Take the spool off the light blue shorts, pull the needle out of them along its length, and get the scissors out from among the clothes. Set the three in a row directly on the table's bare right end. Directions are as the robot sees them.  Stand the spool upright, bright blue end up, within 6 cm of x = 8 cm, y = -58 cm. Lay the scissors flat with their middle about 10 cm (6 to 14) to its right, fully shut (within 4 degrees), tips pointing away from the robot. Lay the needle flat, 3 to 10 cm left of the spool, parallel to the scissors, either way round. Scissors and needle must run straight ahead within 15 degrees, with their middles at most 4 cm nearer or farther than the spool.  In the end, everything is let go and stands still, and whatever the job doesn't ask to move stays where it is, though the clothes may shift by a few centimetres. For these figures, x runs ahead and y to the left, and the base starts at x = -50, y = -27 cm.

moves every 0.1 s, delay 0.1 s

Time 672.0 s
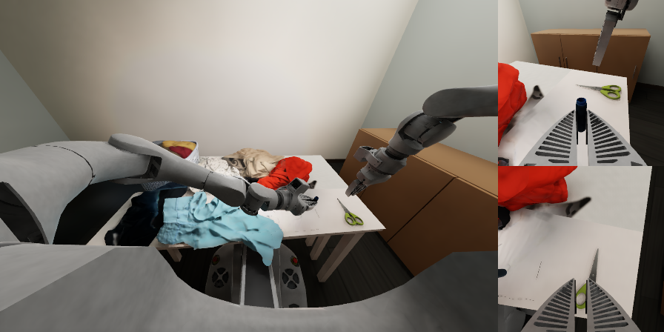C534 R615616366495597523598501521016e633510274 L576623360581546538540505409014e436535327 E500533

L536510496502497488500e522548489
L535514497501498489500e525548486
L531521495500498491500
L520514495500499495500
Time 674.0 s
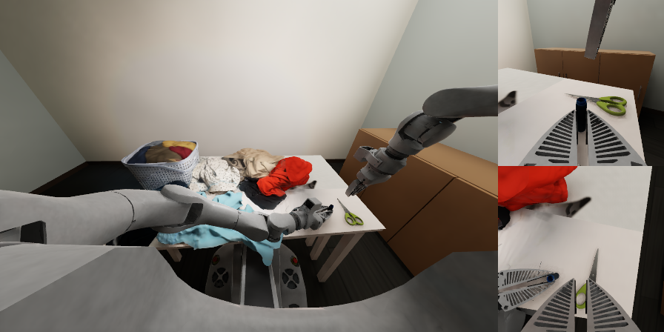C534 R615616366495597523598501521016e633510274 L598638362586527543545500411014e457563317 E500533

L500504497
L500504497
L500503497
L500503498
L500503498e498504497
L500503498e498504498
L498503499
L499503499
L499503500
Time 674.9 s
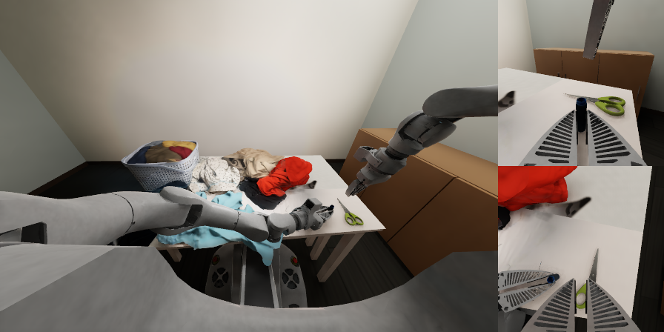C534 R615616366495597523598501521016e633510274 L598638361586527543544499410014e457564317 E500533

L499503500
L499503500
L499503500
L499503500
L499503500
L499503500
L499503500500500500532
L499503500500500500532
L500500500500500500518
L500498501
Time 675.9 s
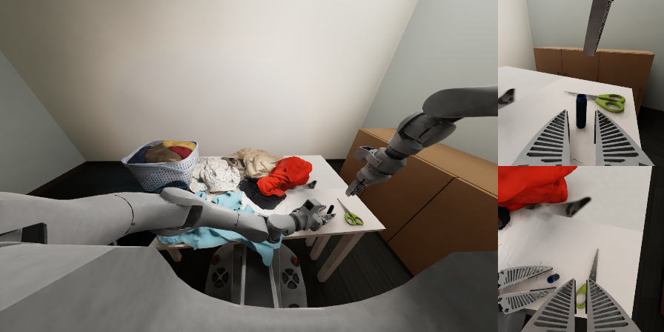C534 R615616366495597523598501521016e633510274 L598640361586528542544499410043e456564316 E500533

L500498501
L500498501
L501498501
L492495497
L484493493
L478491493
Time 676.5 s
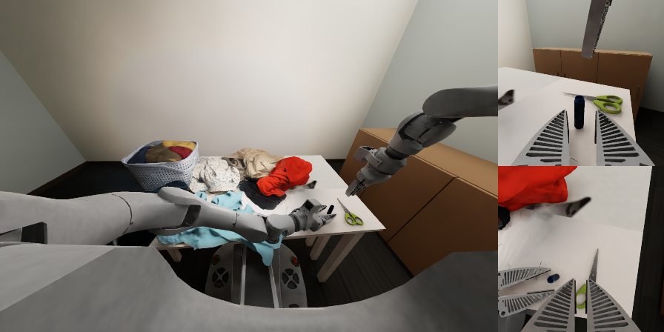C534 R615616366495597523598501521016e633510274 L596638359587527542544499410044e454564317 E500533

L477487492
L475478492
L474472492
L476472494
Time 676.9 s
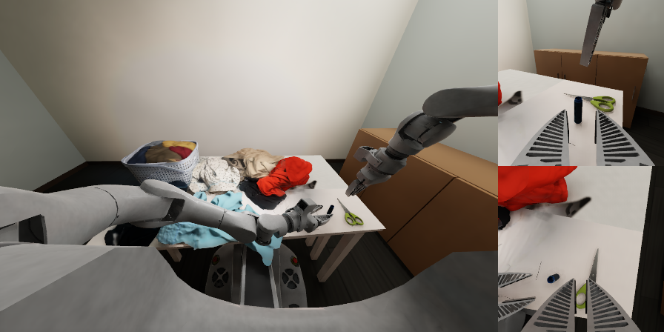C534 R615616366495597523598501521016e633510274 L588631355587527542544499410044e443560319 E500533

L478475495e470487501
L486487498e481495498
L494497502
L498501502
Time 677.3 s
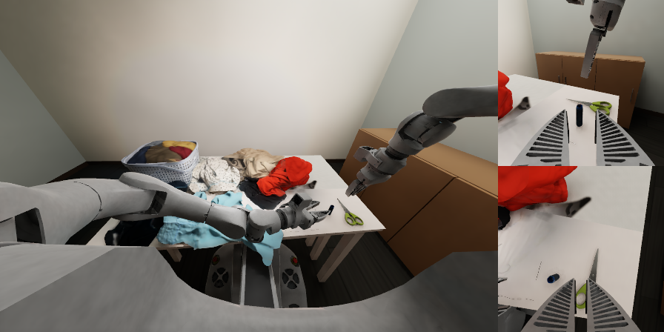C534 R615616366495597523598501521016e633510274 L581623352587528542544499410044e434555320 E500533

hold
hold
hold
hold
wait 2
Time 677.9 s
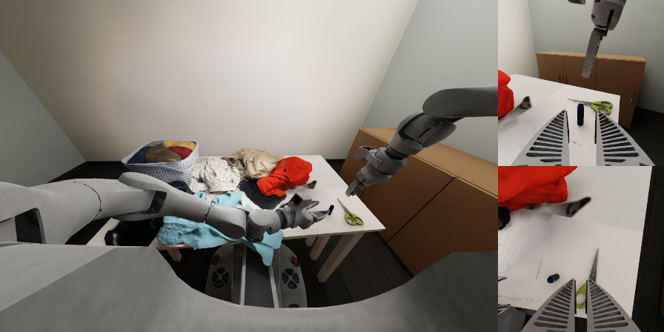C534 R615616366495597523598501521016e633510274 L581623353586528542544499410044e434555320 E500533

hold
hold
hold
hold
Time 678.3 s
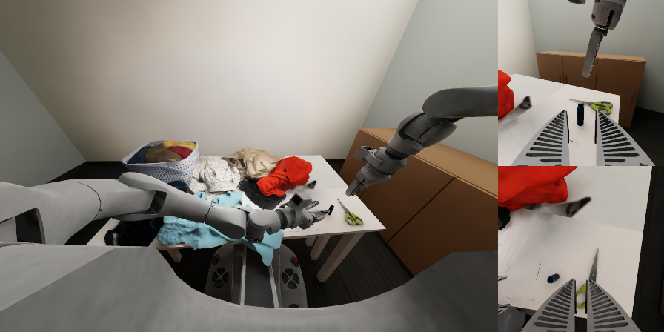C534 R615616366495597523598501521016e633510274 L581623353586528542544499410044e434555320 E500533

hold
hold
hold
hold
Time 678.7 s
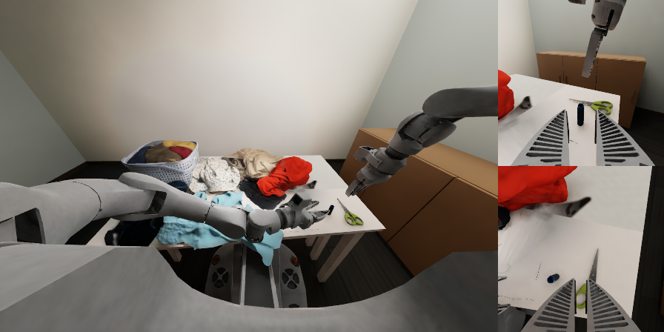C534 R615616366495597523598501521016e633510274 L581623353586528542544499410044e434555320 E500533

hold
hold
